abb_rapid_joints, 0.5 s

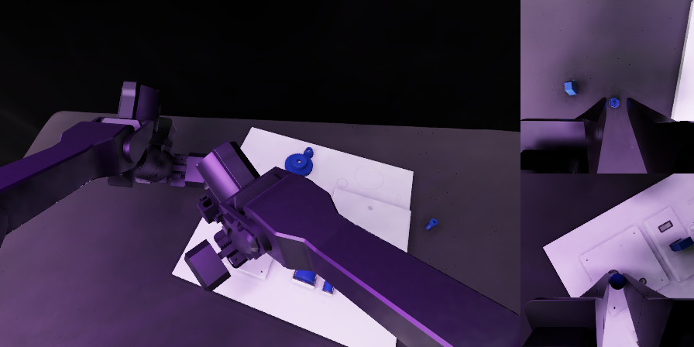R joints 43 117 92 -43 0 0, 350 72 65, 27 25 -93, 67 -74 0, 14. L joints -3 118 86 -30 0 0, 494 227 44, 46 -2 -89, -5 -100 0, 23. Camera 153 27 540, 58 4 -82, 6 -100 0
T_ROB_R: MoveAbsJ [42.6,117.1,91.5,-42.6,0.1,0.3], vmax, fine, tool0;
T_ROB_R: g_MoveTo 14.0;
T_ROB_L: MoveAbsJ [-2.6,117.9,85.6,-29.9,0.0,0.1], vmax, fine, tool0;
T_ROB_L: g_MoveTo 23.4;

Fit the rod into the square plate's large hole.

T_ROB_R: MoveAbsJ [42.5,117.3,90.1,-41.0,-0.1,0.0], vmax, fine, tool0;
T_ROB_R: g_MoveTo 9.6;
T_ROB_L: MoveAbsJ [-2.6,118.9,85.6,-29.0,0.0,0.0], vmax, fine, tool0;
T_ROB_L: g_MoveTo 23.2;
